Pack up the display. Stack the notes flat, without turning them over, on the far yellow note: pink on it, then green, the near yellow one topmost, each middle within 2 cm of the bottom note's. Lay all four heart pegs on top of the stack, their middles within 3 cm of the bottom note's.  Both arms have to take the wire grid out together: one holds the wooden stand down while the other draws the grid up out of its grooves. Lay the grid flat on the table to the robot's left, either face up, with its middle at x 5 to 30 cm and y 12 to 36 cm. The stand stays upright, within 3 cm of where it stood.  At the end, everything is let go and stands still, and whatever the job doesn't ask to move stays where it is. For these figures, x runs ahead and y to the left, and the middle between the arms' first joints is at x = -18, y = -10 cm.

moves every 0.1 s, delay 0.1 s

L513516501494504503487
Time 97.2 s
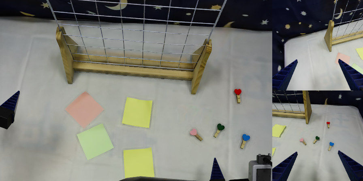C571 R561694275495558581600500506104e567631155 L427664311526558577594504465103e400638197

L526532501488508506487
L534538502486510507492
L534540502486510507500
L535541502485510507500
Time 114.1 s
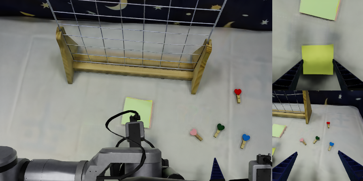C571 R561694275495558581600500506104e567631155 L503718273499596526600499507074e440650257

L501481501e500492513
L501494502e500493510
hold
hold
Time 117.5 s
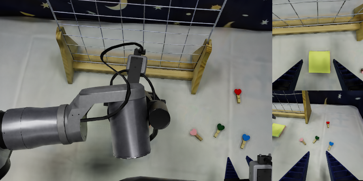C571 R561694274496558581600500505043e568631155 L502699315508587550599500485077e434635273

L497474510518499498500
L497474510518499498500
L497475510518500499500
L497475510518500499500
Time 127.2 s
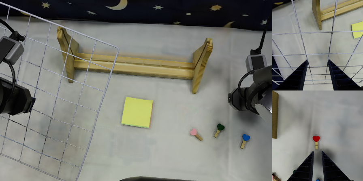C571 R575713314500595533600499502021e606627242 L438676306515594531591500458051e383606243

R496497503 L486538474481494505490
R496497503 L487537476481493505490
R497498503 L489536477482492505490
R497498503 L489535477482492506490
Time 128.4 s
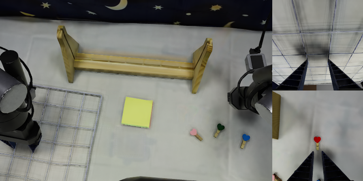C571 R574713315500594533600499503021e606627242 L427718284496597475598499480051e399629254

L500501499500500500516e498495503
L498500501500500501511
L500500500
hold
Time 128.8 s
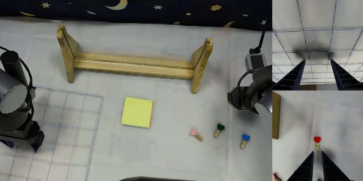C571 R574713315500594533600499503021e606627242 L427719285496597475598499480065e398628255

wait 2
L501487502503500499500
L501473506507500499500
L501465507510500499500
L502463504510501498500
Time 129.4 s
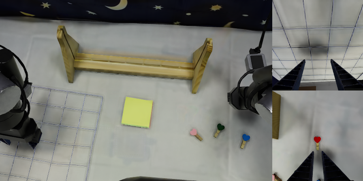C571 R574713315500594533600499503021e606627242 L427711286497598482598500481065e395624253

L502470503508501498500
L502478503506501499500
L501489501503501499500
L501496501
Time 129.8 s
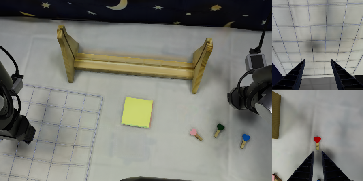C571 R574713315500594533600499503021e606627242 L427701287499600491598500481065e389616249

hold
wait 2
R500502502
R499504503
R500505503500501500500
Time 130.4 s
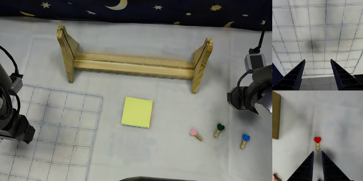C571 R574713316499594534600500503021e606628242 L427700287499600492598499480065e388616249

R501504502
R501504502
R500505502500501500500
R500505502
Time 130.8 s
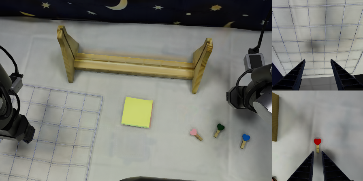C571 R574715316499594534600500502021e605629242 L427700287499600492598499480065e388616249

R501504501
R501504502500501499500
R500505503
R500506502
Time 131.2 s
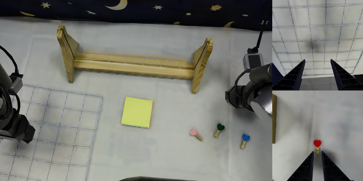C571 R574716317500594534600499501021e604630243 L427700287499600492598499480065e388616249

R501504502500501500500
R501504501
R501505500
R501505500
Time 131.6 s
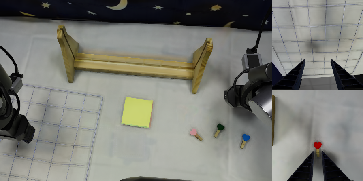C571 R574718318500594534600499501021e603630243 L427700287499600492598499480065e388616249

R501506499
R501506499
R501507499
R501508498
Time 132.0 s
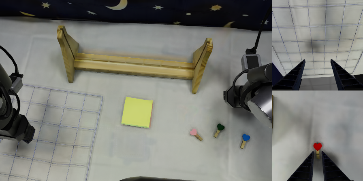C571 R574719319500594535600499501021e603631243 L427700287499600492598499480065e388616249

R500500500500500500500
R500500500
R500502499
hold
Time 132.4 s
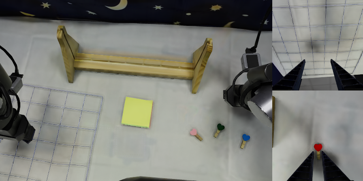C571 R574719319500594535600500501021e603631243 L427700287499600492598499480065e388616249

hold
R501501498
R502500496498500500500
R501500497498500500484
R501499500500500500484
R501500500500500500494
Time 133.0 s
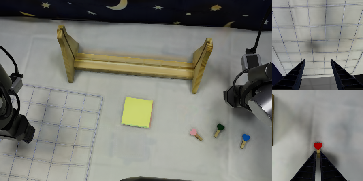C571 R574719318500594534600500501009e603631243 L427700287499600492598499480065e388616249

hold
hold
hold
R501485495500500500506
R501470489
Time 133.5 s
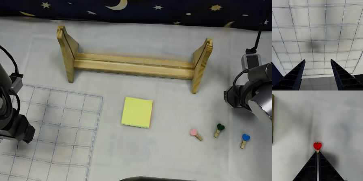C571 R574718318500594534600500501006e603630243 L427700287499600492598499480065e388616249

R499478494
R497494498
R499500498
hold
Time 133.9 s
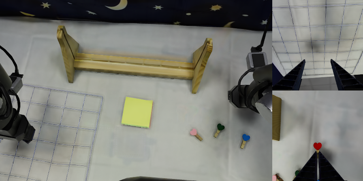C571 R574711316500594534600500501006e607627241 L427700287499600492598499480065e388616249

hold
hold
R496500483500499500500
R493500466500497500500
R475501465499495500500
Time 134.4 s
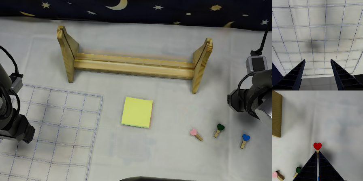C571 R573711311500594534600500502006e607628240 L427700287499600492598499480065e388616249

R460501471500494500500
R448500488500493501500
R445500499499494500500
R445498508501495500500
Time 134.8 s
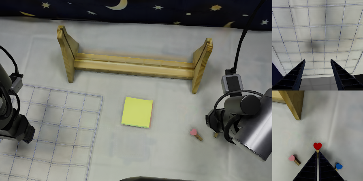C571 R559712302497594533600500509006e606631238 L427700287499600492598499480065e388616249

R446500507501495500500
R447500507500496500500
R447500507500496500500
R447500507500495500500
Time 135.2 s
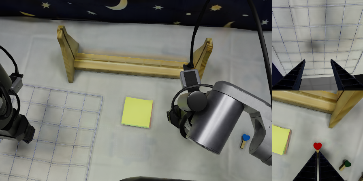C571 R533711306494594533599500516006e589638249 L427700287499600492598499480065e388616249

R448500507500495499500
R449500508501496499500
R449500507500496500500
R458500506500496500500
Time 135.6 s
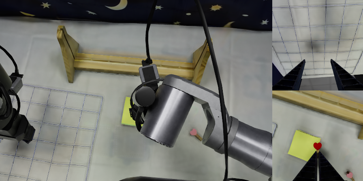C571 R510711309492594533597500523006e571640257 L427700287499600492598499480065e388616249

R465500506500497499500
R483501504
R495500503
R502501501
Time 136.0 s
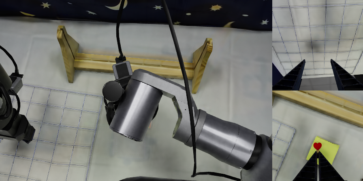C571 R499711311491594532597500526006e560639261 L427700287499600492598499480065e388616249

hold
hold
R500506503
R500513504
R500513502
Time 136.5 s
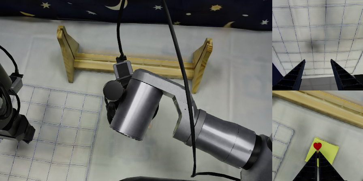C571 R499713312491594533597500526006e559639261 L427700287499600492598499480065e388616249

R501509500
R500504500500500500514e503496504
R500501500500500500508e503496504
hold
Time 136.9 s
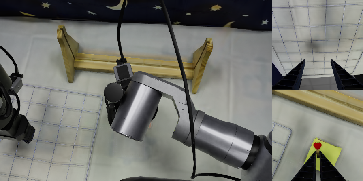C571 R499716312491594532597500526010e559639261 L427700287499600492598499480065e388616249

hold
hold
hold
hold
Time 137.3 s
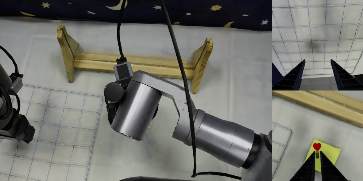C571 R499716312492594533597500526014e559638261 L427700287499600492598499480065e388616249

R500493499
R500485499
R512481495501495501507
R525484489501491501507
R540494480500486500500e554494492
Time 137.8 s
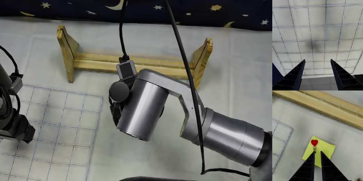C571 R503710311490594533595499530018e566637261 L427700287499600492598499480065e388616249

R547500476500482501500e562491486
R552504474500482500500
R550503472499483501500
R550503473499483501500
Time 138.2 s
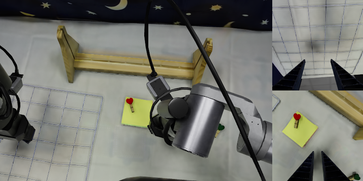C571 R524710301483594529585499553020e590633254 L427700287499600492598499480065e388616249

R551503474500483500500
R541502478500486500500
R532502481500489500500
R516501490500494501500
